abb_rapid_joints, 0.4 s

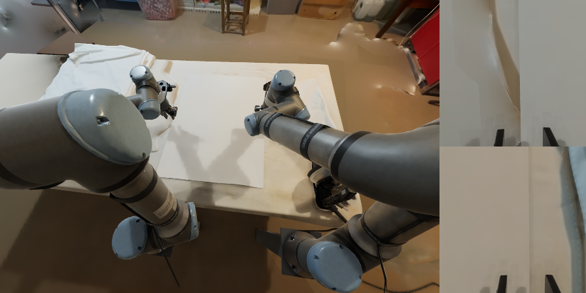R joints -61 -113 -109 -38 84 30, 606 -148 48, 20 0 -98, -3 -100 0, 36. L joints -68 -108 -114 -44 88 23, 560 368 49, 9 0 -100, -3 -100 0, 37. Camera 78 3 769, 41 9 -91, 11 -99 -5
T_ROB_R: MoveAbsJ [-60.8,-113.0,-109.0,-37.8,84.1,29.9], vmax, fine, tool0;
T_ROB_R: g_MoveTo 35.8;
T_ROB_L: MoveAbsJ [-68.5,-108.1,-113.8,-43.6,88.1,23.0], vmax, fine, tool0;
T_ROB_L: g_MoveTo 36.5;

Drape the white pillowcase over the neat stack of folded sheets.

T_ROB_R: MoveAbsJ [-60.9,-115.2,-109.6,-35.0,84.1,29.9], vmax, fine, tool0;
T_ROB_R: g_MoveTo 35.3;
T_ROB_L: MoveAbsJ [-69.0,-110.6,-114.1,-40.8,88.1,22.5], vmax, fine, tool0;
